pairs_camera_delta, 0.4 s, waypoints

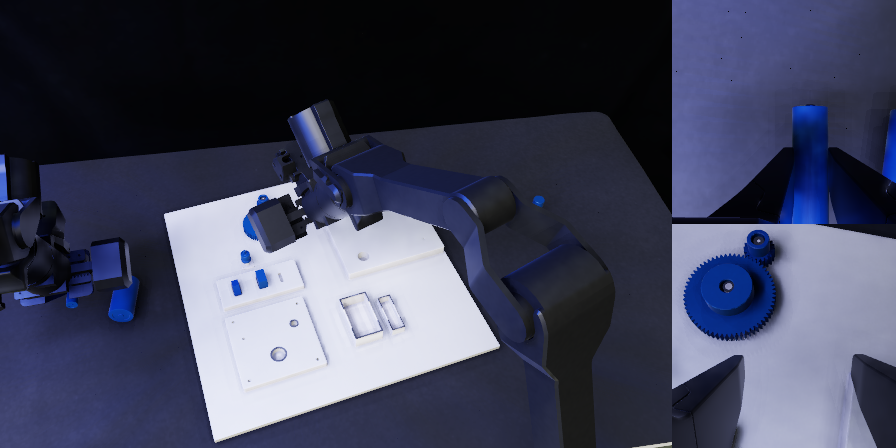R -42 -17 875, -32 12 94, 85 -40 34, 44. L -354 85 822, -8 30 95, 98 -17 13, 11. Camera 734, -1 -65 -76

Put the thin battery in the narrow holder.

R: position x=+150 y=+19 z=-22 rotation rx=-2.9 ry=+10.7 rz=+10.8 grip=-1 | L: position x=+126 y=-8 z=-24 rotation rx=-2.8 ry=+0.9 rz=-1.3 grip=-7
